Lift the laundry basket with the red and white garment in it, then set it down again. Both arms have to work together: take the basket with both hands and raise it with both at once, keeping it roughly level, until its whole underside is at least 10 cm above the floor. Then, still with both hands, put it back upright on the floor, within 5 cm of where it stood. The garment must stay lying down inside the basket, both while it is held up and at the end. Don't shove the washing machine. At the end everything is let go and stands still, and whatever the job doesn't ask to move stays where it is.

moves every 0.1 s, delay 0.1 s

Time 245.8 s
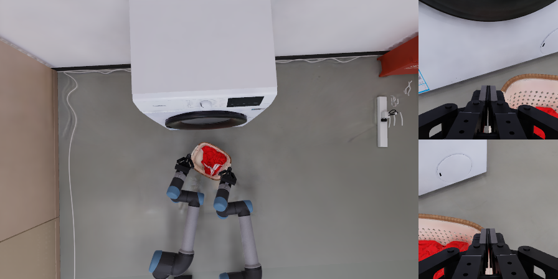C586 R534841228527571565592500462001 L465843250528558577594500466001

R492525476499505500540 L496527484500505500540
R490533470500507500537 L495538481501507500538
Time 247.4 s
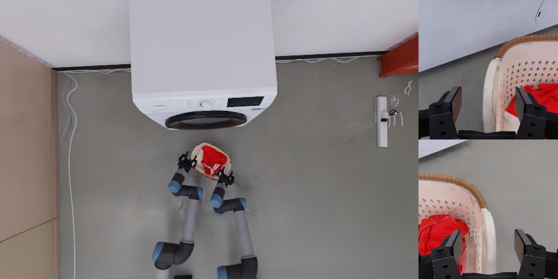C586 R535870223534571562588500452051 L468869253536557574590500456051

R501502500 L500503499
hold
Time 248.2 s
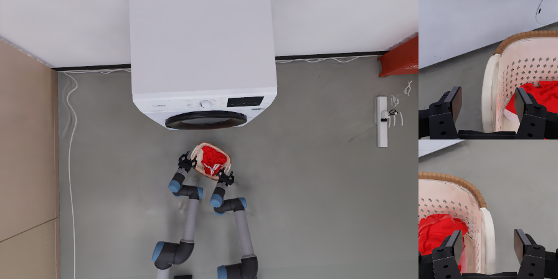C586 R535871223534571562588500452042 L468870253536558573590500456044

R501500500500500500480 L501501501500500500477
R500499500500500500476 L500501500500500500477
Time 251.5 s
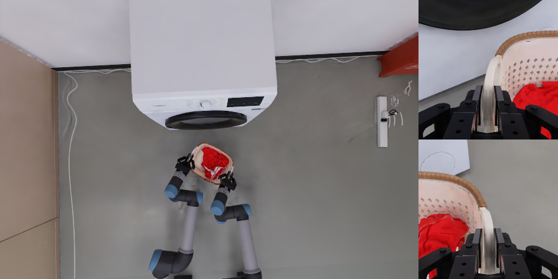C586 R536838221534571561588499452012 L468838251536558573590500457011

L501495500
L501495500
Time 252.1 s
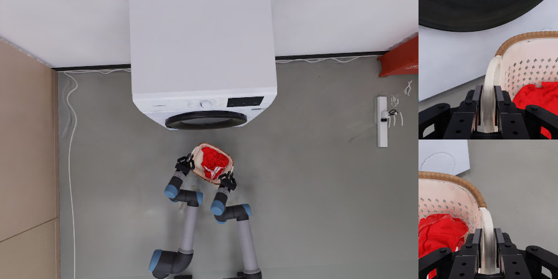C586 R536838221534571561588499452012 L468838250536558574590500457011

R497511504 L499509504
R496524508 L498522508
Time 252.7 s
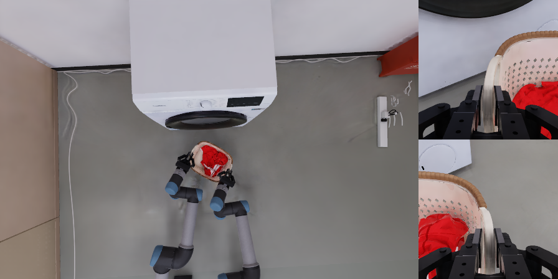C586 R535849224534571562588500452012 L467849254536557574590500457011

R495551509 L497549509
R496545506 L498543506
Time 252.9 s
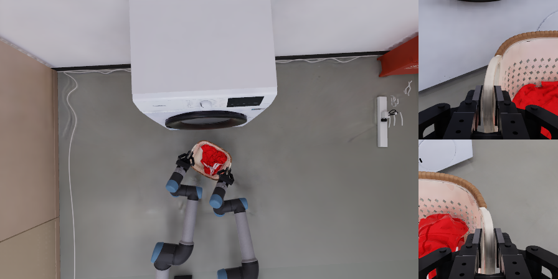C586 R534857226534571562588500452012 L466857256536557574590500457011

R497539504 L499537504
R498527501 L499526501
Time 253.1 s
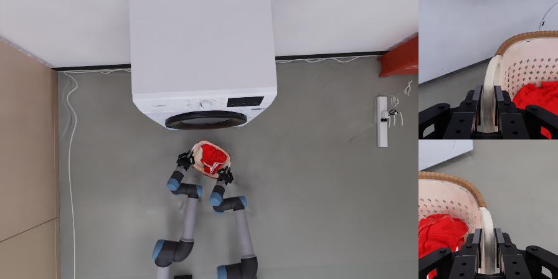C586 R534865227534571562588500452012 L466864257536557574590500457011

R498521500 L500519501
R498514500 L500512500
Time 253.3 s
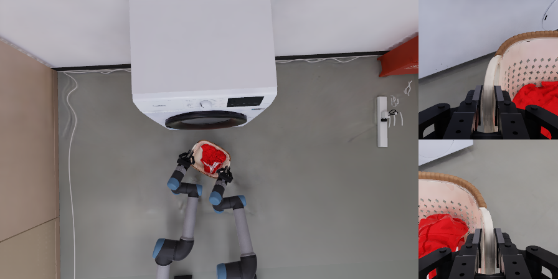C586 R534868227534571562588500452012 L466868257536557574590500457011

R498513500 L500511500
R498510499 L500508499
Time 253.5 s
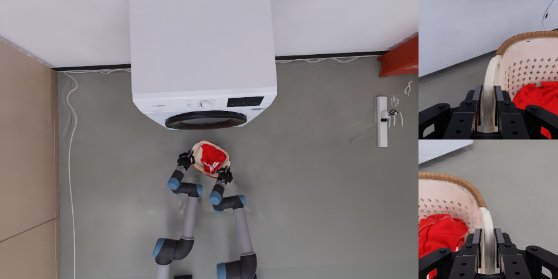C586 R534870228534571562588500452012 L466869257536557574590500457011

R498508499 L500506500
R498507499 L500505500
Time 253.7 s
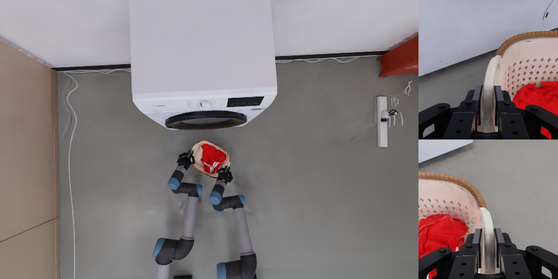C586 R534870228534571562588500452012 L466870257536557574590500457011

R498506499 L500504500
R498506499 L500505499
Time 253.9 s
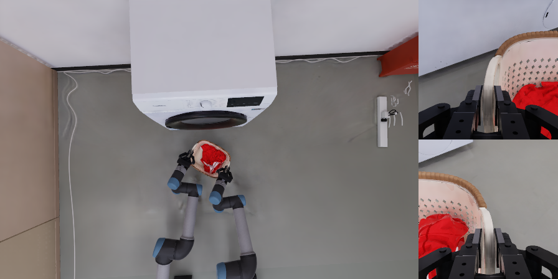C586 R534870228534571562588500452012 L466870257536557574590500457011

R498506499 L500505499
R498506499 L500504499
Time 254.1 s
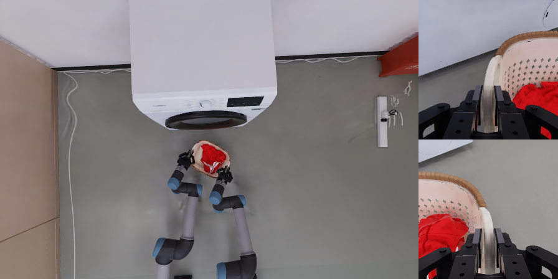C586 R534870228534571562588500452012 L466870257536557574590500457011

R498506499 L500504499
R498506499 L500504499
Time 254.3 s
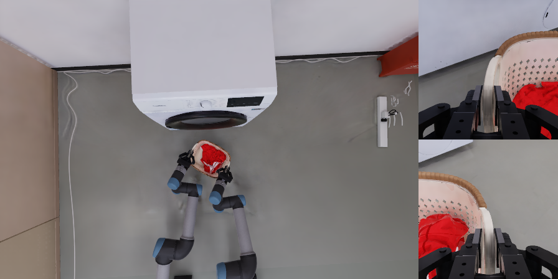C586 R534870228534571562588500452012 L466870257536557574590500457011

R498505499500500500539 L500504499499500500540
R498505499500500500539 L500503499499500500540
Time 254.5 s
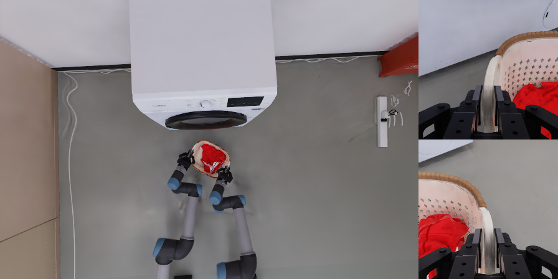C586 R534870228534571562588500452012 L466870257536557574590500457011

R498505499500500500539 L500503499499500500540
R499505499499500500529 L499502500500500501532
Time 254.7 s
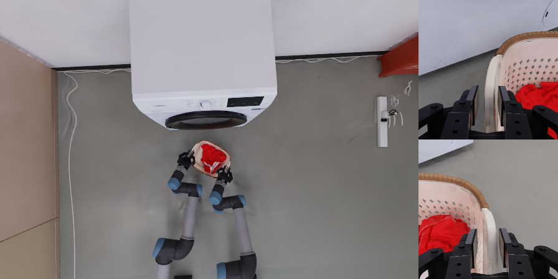C586 R533870228534571562588500452028 L466870257536557574590500457026

R499499497499500500525 L497497497500500501528
R498495494499500500513 L495493493500500500517
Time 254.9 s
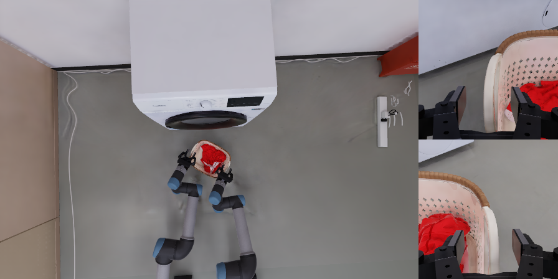C586 R533871227534571562588500452049 L466871257536558574590500457047

R493481486500500500534 L491482484500500500534
R490470481500500500526 L487473478500500500527
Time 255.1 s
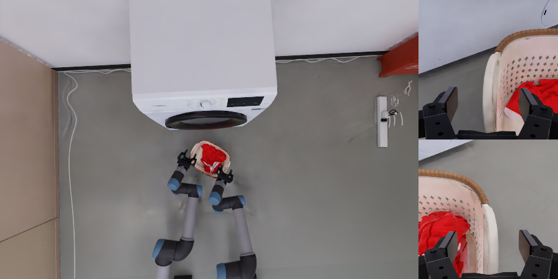C586 R532870226534571561588500452060 L466870255536558573590500456059

R487456474500500500525 L483462470500500500525
R486451472500500500512 L481457467501500500514
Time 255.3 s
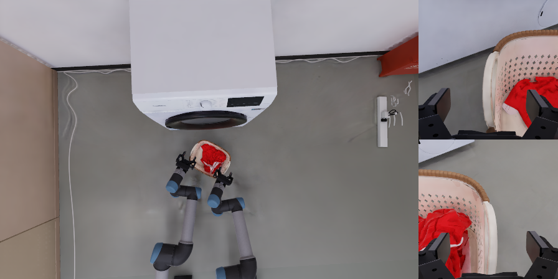C586 R530865222534571561588500452078 L464865251536558573590500456077

R486452472 L481458468
R488456476 L482461472
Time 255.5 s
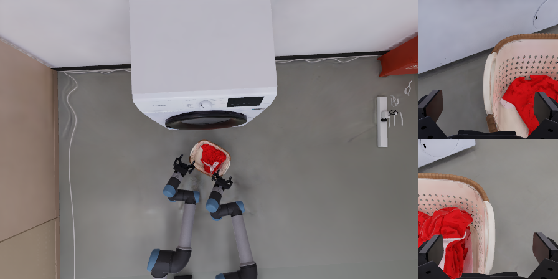C586 R527856217534571561588500452085 L461858245536558573590500456085

R492467483 L486471481
R495475488 L490478486
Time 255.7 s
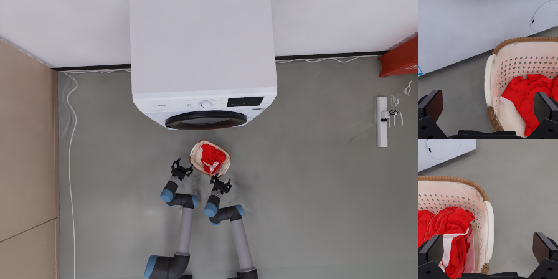C586 R525850213534571561588500452085 L459852240536558573590500456085

R498487494 L494488494
R500493497 L495494497
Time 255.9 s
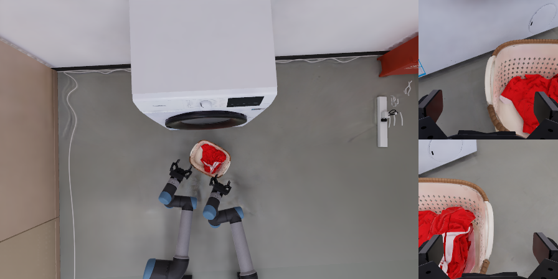C586 R524846212534571561588500452085 L458849238536558573590500456085

R501497499 L496498501
R501497499 L496498501
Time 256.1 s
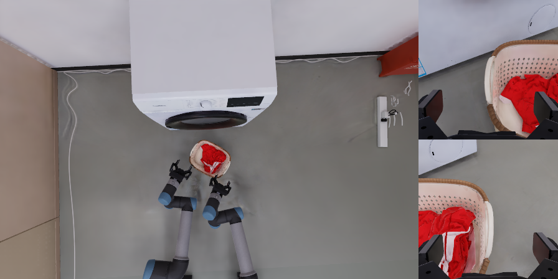C586 R524846211534571561588500452085 L457848238536558573590500456085

R501497499 L498499501
hold
